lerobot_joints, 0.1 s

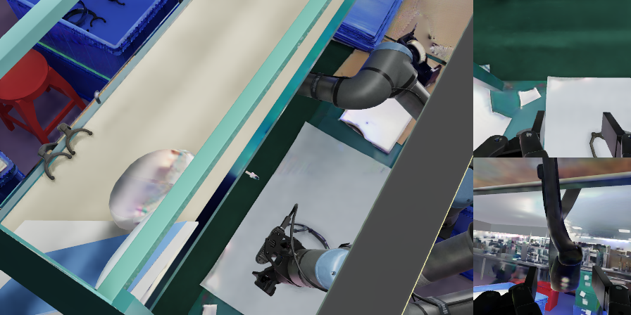R joints -93 -151 -54 46 121 1, 906 -286 395, 82 47 31, 45 -88 15, 54. L joints -45 -53 -111 -84 71 41, 372 313 431, 48 2 -88, 0 -100 -2, 55. Camera 294 561 1555, 23 -36 -90, -85 -53 0
{"right_j1.pos": -92.7, "right_j2.pos": -151.2, "right_j3.pos": -53.9, "right_j4.pos": 46.2, "right_j5.pos": 120.6, "right_j6.pos": 1.5, "right_grip.pos": 62, "left_j1.pos": -44.8, "left_j2.pos": -53.0, "left_j3.pos": -111.1, "left_j4.pos": -83.7, "left_j5.pos": 70.8, "left_j6.pos": 41.2, "left_grip.pos": 62}

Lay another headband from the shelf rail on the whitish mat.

{"right_j1.pos": -92.6, "right_j2.pos": -151.2, "right_j3.pos": -53.9, "right_j4.pos": 46.2, "right_j5.pos": 120.5, "right_j6.pos": 1.4, "right_grip.pos": 57, "left_j1.pos": -44.8, "left_j2.pos": -53.0, "left_j3.pos": -111.1, "left_j4.pos": -83.7, "left_j5.pos": 70.8, "left_j6.pos": 41.2, "left_grip.pos": 62}
